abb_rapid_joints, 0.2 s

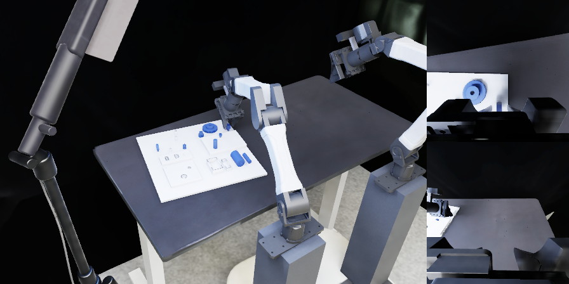R joints 0 72 73 -41 -1 -1, 339 -251 234, 76 0 -64, 1 -100 0, 74. L joints -16 141 124 -41 -4 -7, 548 102 32, 52 -7 -85, -14 -99 -1, 36. Camera -520 848 886, 69 -43 -58, -53 -85 0
T_ROB_R: MoveAbsJ [-0.3,71.7,72.6,-40.9,-0.5,-0.7], vmax, fine, tool0;
T_ROB_R: g_MoveTo 74.0;
T_ROB_L: MoveAbsJ [-15.8,141.2,124.2,-41.5,-4.4,-6.5], vmax, fine, tool0;
T_ROB_L: g_MoveTo 36.5;

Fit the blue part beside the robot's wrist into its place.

T_ROB_L: MoveAbsJ [-15.8,141.2,124.2,-41.5,-4.5,-6.6], vmax, fine, tool0;
T_ROB_L: g_MoveTo 0.0;
